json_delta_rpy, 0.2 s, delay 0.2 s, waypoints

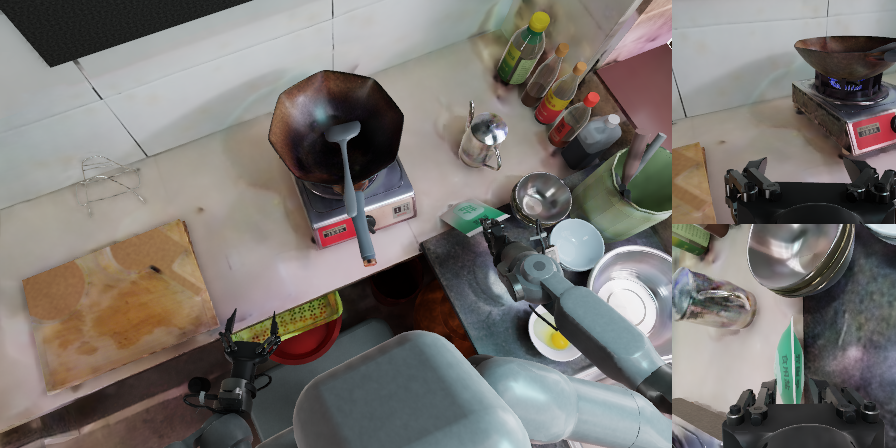R 297 -523 125, 61 -22 -76, -78 0 -62, 39. L 342 77 190, 80 -47 -37, -51 -86 0, 88. Camera 93 -4 1312, 30 -15 -94, -45 -90 0

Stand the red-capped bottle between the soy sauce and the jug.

{"right": {"position": {"x": -40.3, "y": 8.9, "z": 60.0}, "rotation": {"roll": -0.2, "pitch": 0.0, "yaw": 0.2}, "grip": 0.78}, "left": {"position": {"x": -0.3, "y": 0.4, "z": -0.2}, "grip": 1.00}}
